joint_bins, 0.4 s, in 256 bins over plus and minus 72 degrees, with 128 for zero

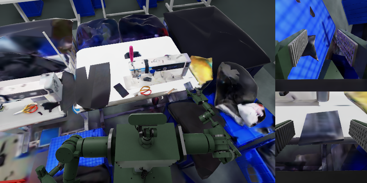R joints 99 -53 65 95 7 -21 -148, 595 -492 19, 92 18 -35, 19 -98 0, 82. L joints -41 -77 44 -76 -112 71 38, 124 593 -246, 73 -37 -58, 43 -41 81, 48. Camera -188 42 1182, 55 -1 -83, -3 -100 -1

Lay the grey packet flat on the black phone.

130 129 123 121 121 135 136 253 128 128 128 128 128 128 128 150
